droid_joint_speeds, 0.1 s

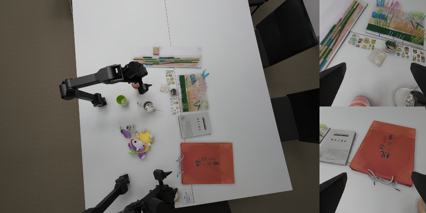R joints 0 70 74 -44 0 0, 355 -311 280, 76 -1 -65, -1 -100 0, 86. L joints -4 85 84 -46 -1 -7, 408 283 253, 68 -3 -73, 3 -100 7, 86. Camera 396 15 983, 3 11 -99, 95 -33 0

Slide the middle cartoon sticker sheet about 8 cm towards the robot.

[0.00, 0.00, 0.00, 0.00, 0.00, 0.00, 0.00, -0.27, 0.91, 0.68, -0.04, -0.06, -0.49, 0.00]
